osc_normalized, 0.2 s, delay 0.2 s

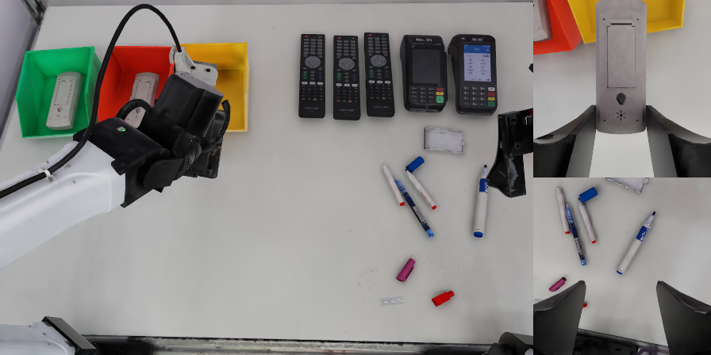R 257 -316 174, 52 13 -85, 24 -97 -1, 74. L 319 154 103, 64 3 -77, -11 -98 -14, 49. Camera 1 3 703, 42 4 -91, 2 -100 -4

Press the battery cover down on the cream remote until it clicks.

[0.002, 0.001, 0.001, 0.000, 0.000, 0.000, -0.72, 0.013, 0.020, -0.028, 0.022, 0.030, 0.026, 0.29]
